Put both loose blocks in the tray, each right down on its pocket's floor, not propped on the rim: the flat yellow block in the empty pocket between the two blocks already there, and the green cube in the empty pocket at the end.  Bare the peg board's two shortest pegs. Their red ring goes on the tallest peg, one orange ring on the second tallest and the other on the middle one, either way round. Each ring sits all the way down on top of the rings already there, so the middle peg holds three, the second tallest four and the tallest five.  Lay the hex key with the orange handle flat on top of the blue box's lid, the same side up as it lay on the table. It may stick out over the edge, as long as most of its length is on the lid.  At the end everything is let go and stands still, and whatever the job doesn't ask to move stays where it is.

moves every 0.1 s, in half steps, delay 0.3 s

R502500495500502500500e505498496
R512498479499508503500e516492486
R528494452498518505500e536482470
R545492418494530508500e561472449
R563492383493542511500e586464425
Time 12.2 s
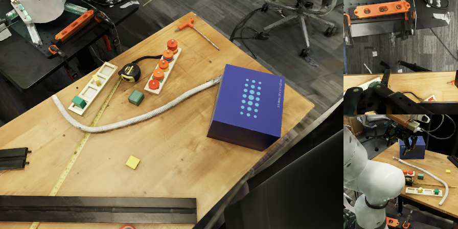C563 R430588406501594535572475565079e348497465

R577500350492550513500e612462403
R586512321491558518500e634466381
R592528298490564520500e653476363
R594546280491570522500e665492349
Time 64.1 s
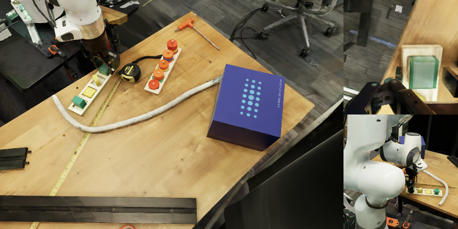C563 R441659378500600500589500455051e399500423

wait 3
R500490500
R500480500
R500466500
R499452503
R501434504
R504420505
R527416503
R549416502
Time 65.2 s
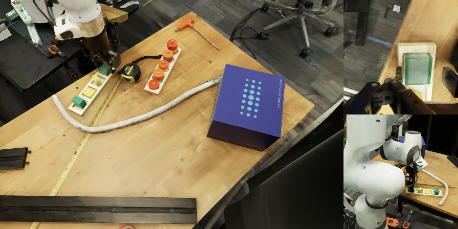C563 R442655377501600499589499455051e396498425

R585432500501500504500
R612450499501498504500
R632472496502496506500
R644492494503498508500
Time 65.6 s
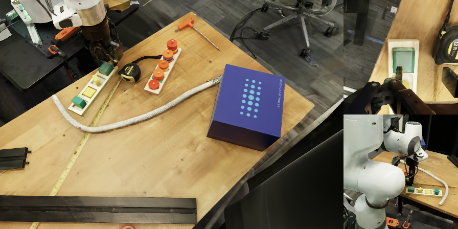C563 R449644376502600500590498456051e392495430

R638508489503498508500
R629518486503498508500
R606522488503500508500
R587520488501500508500
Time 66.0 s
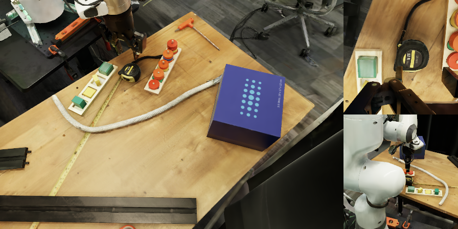C563 R469638375503600499592497460051e397497430

R563516493501502508500
R543512495501502508500
R523508498501502508500
R511506500501504508500
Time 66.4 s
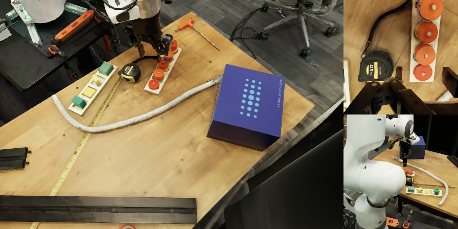C563 R484639373503600500593497463051e405501426

R503506503500504506500
R499506504500504506500
R498506505500504506500
R498506505500504506500
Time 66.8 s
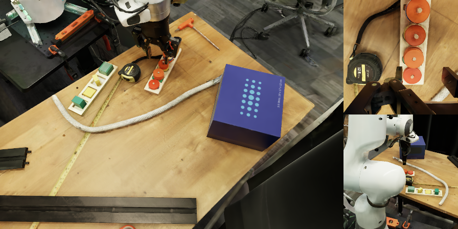C563 R487640372502600500593498463051e408503424

R499504504500502506500
hold
hold
R497500497
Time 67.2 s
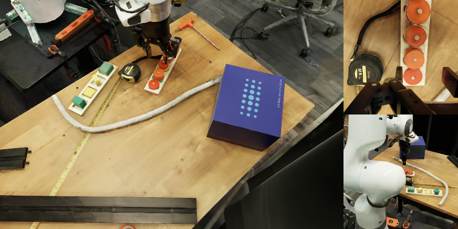C563 R487640373501600501592500462051e408503424

R496500495
R497500497
hold
hold
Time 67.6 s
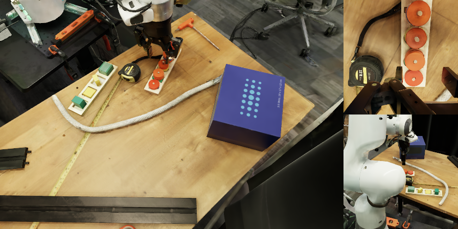C563 R487641373499600501592501462051e409504424

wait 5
R497508497
R496516495
R495538493
R497554491
R500562489
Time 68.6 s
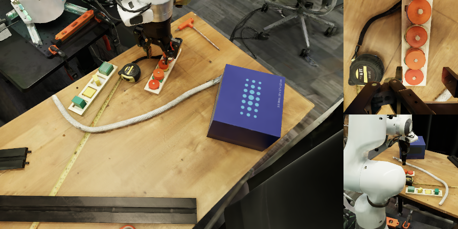C563 R487641373499600501592501462051e410504424

R504564488
R507556489
R509546488498498494500
R509532490498498494500
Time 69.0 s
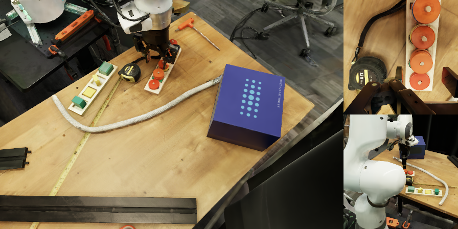C563 R485649373497600501592503461051e413506422

R509524490498498494500
R509516490498498494500
R509512490498498494500
R507508491498498494500
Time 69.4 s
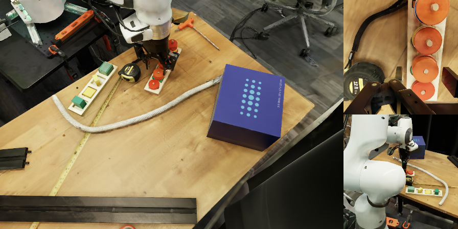C563 R485654373497600501592503461051e416509420

R507506491498498494500
R507504491498498494500
R507502491498498494500
R508502493498498494500
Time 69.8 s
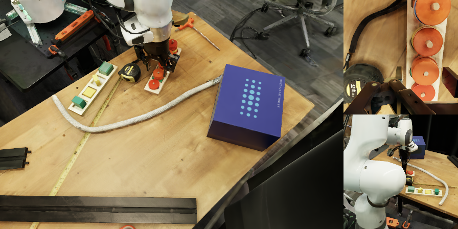C563 R485656373497600501592503461051e417510420

R504502494
R501502497
hold
hold
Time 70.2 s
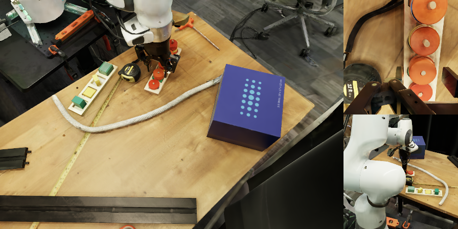C563 R486656372499600500592501461051e417510419

R499500504
R500500506
R500500506
R499500504
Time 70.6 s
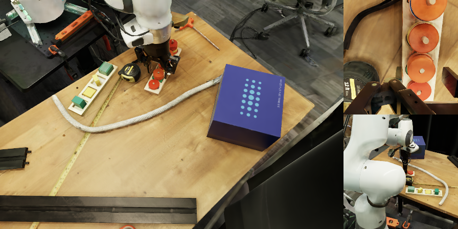C563 R486656371499600500593501462051e417510419

R497500503
hold
hold
hold
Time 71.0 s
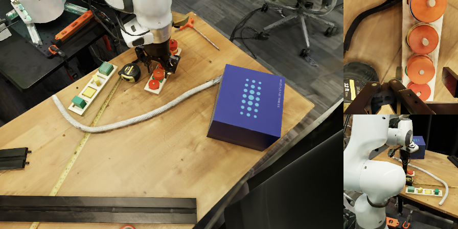C563 R486656371499600500593501462051e417510419

hold
hold
R501498502500500500460
R501498502500500500460
R501498502500500500460
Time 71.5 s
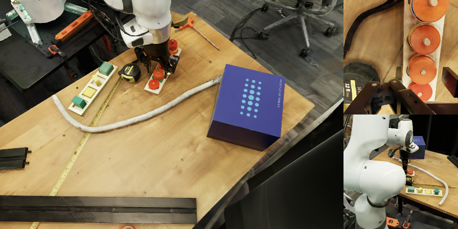C563 R486656371499600500593501462051e417510419

R501498502500500500460
R501498502500500500465
R500498500500500500465
R500498500500500500465
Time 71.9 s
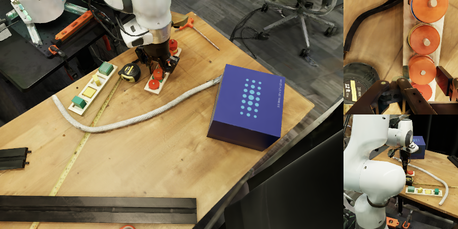C563 R486656371500600500593500462036e417510419

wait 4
R498492501
R498488501
R497476503
R493464505
R496454514
R500446523
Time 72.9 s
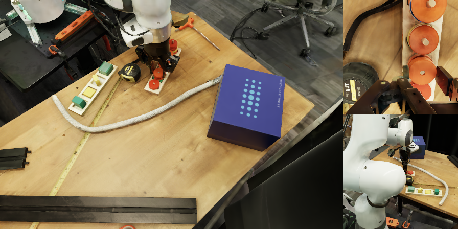C563 R486655371500600500593500462036e416510419

R505458539
R512472551
R510490552
R508500548502504506490
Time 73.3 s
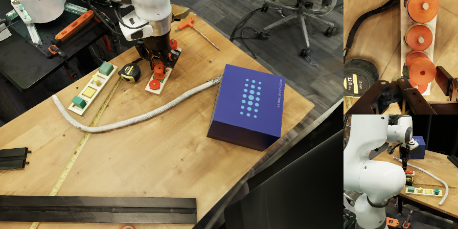C563 R488649372502600499593498463036e414507422

R503508533502506506490
R499512522502506506490
R495512510501506504490
R496512506501506504490
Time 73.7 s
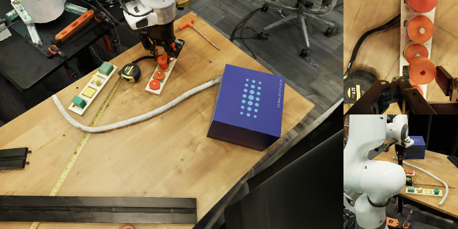C563 R490648379501600500594499465036e413506424

R497510503501508504490
R499510503499508504490
R501508502499506504490
R501508502499506504490
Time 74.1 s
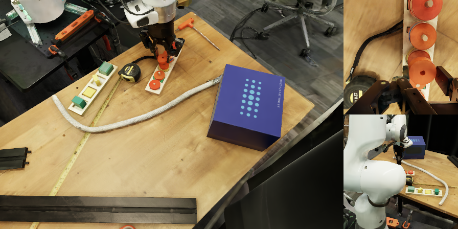C563 R490648381501600500594499465036e413506425

R500508500
R499508498
R501506496
R502502493
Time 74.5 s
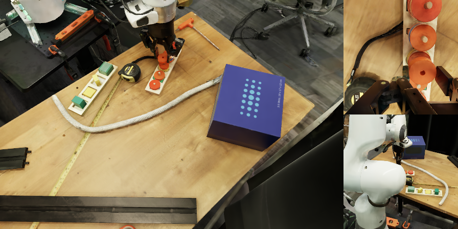C563 R490649381501600500593500463036e413506425

R504500492
R502498493
R501498496
hold
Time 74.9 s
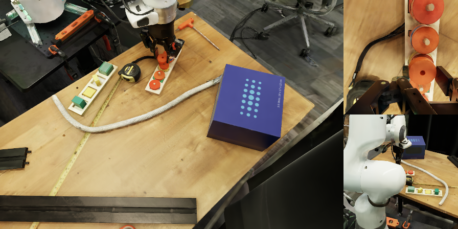C563 R490650381499600500592501462036e414506425

hold
hold
hold
R502502499
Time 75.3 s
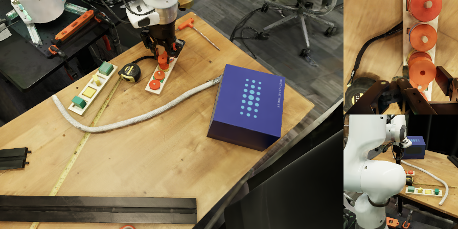C563 R490649381499600500593501462036e414507424

R504504499
R504504499
R502506499
R502506499
R502506499
R502504499
R502504499
R504504499
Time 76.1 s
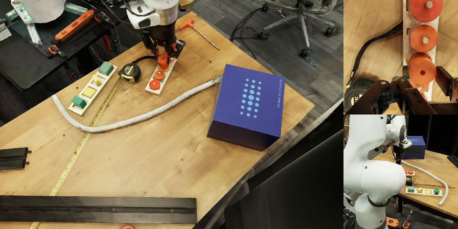C563 R490650381499600500593501462035e415507424

R504504499
R504504499
R504502499
R504502499
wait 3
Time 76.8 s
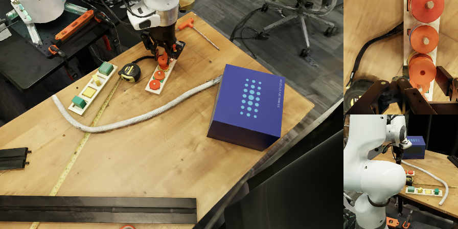C563 R490651381498600500593502462035e415507424

hold
hold
hold
hold
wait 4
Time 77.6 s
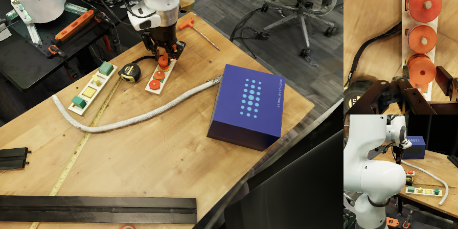C563 R490651381499600500593501462035e416508424

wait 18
R500500500
R500502500
R500504500
R500506500
R500508500
R500510500
R500510500
R501508497
R501506497
R501506497
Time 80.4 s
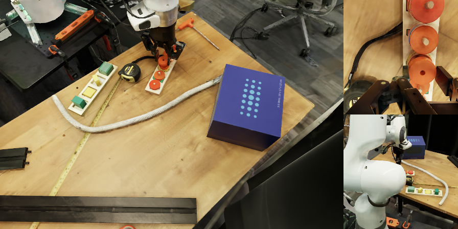C563 R490652381499600500593501462035e416508424

R501506497
R501506497
R501504497
hold
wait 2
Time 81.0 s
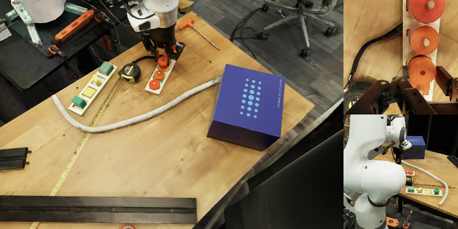C563 R490653381499600500593501462035e416508424

hold
hold
hold
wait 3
R500502500
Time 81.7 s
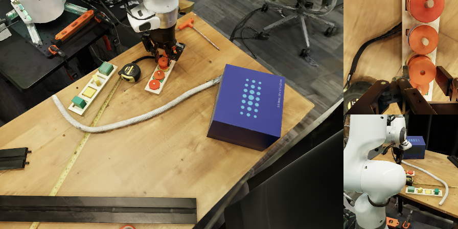C563 R490653381499600500593501462035e416508423

R500506500
R500506500502500499514
R498504501502500499513
R499502503502500499513
R501500502501500497508
hold
R501500504
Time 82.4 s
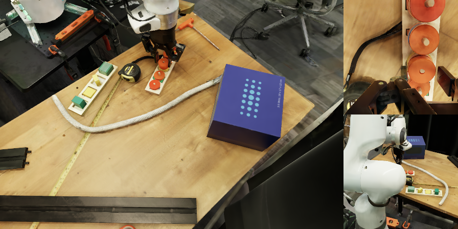C563 R490653380499600500592501462047e417509423

R501500504
R502500506
R500500506
R499502504
R497502503
R496492501
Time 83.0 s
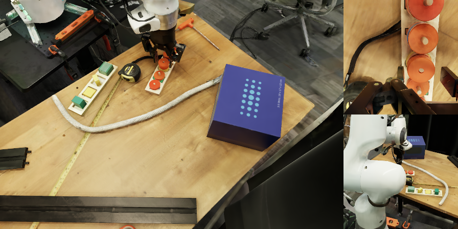C563 R491653380500600500592500461048e417509423

R496484501
R494472494500498500505
R491460486500498500505
R482464466
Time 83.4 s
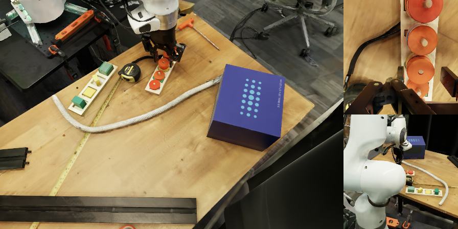C563 R491653380500600500592500462048e416508423

R471474449
R469500454501498504500
R472522463502498506500
R483534481502498506500
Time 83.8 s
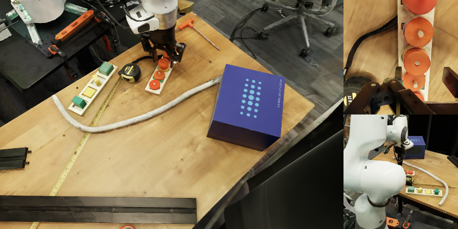C563 R490651376502600500593498462053e415508422

R493542492
R502538495
R508532493
R510522492
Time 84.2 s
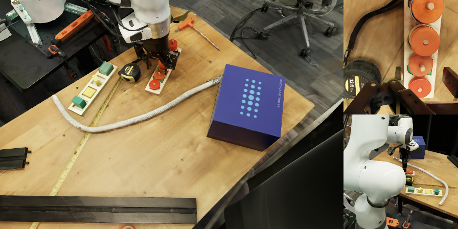C563 R485654372500600501593500462053e415509420

R510514492
R508506493
R508502493
R508500493
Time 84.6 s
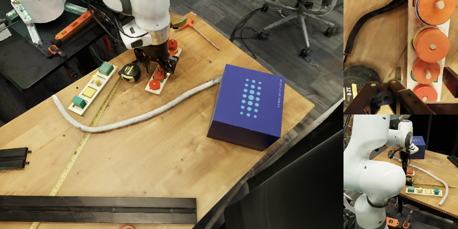C563 R485658372500600501593501463053e417511418

R508500493
R506500494
R505500496
R503500497
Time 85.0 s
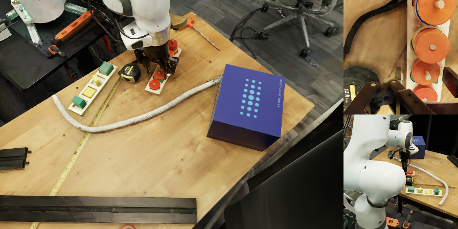C563 R486659372500600501593500463053e418512418

hold
hold
hold
hold
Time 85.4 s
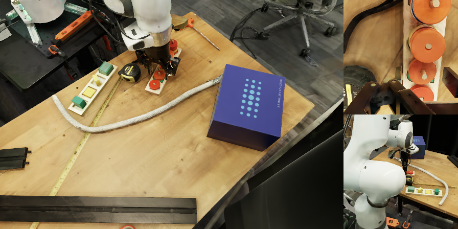C563 R487659371500600500593500463053e418512418

hold
hold
hold
hold
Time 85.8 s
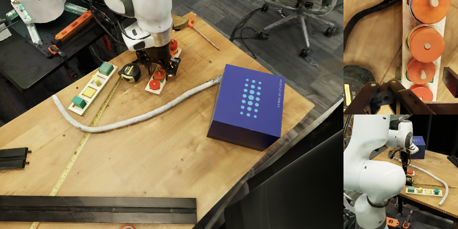C563 R487659371500600500593500463053e418512418

hold
hold
hold
R498498501500500500460
R498500501500500500460
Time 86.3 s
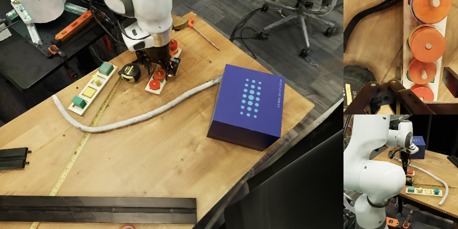C563 R486659371499600500593501463053e418512418

R498500501500500500460
R498500501500500500460
R498500501500500500465
R498500501500500500465
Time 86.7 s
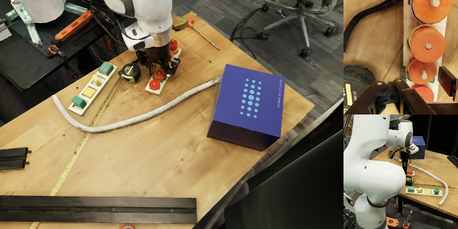C563 R486659371499600500593501463036e418512418

R498500501500500500465
hold
hold
hold
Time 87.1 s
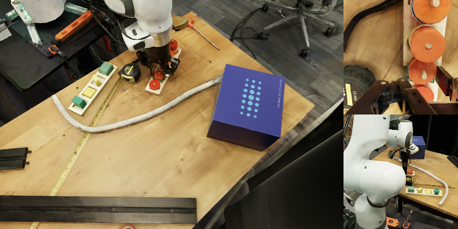C563 R486659371499600500593501463035e418512418

hold
R498494501
R498490501
R497476503
R495462504
R494442506
R491426510
R502424531
R513430555
R523450572
